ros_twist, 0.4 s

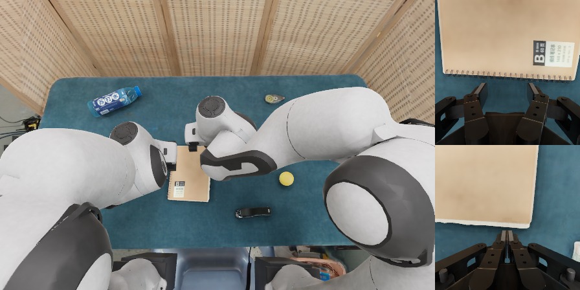R 445 23 41, 0 -1 -100, 100 7 0, 1. L 371 201 44, 2 -9 -100, -100 -6 -1, 54. Camera 142 8 875, 37 0 -93, 3 -100 1

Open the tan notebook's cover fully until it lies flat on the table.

right_twist: {linear: {x: -0.015, y: 0.012, z: -0.003}, angular: {x: -0.03, y: -0.01, z: 0.00}}
right_gripper: {position: 0.000}
left_twist: {linear: {x: 0.044, y: 0.005, z: -0.017}, angular: {x: -0.14, y: 0.00, z: 0.00}}
left_gripper: {position: 0.085}
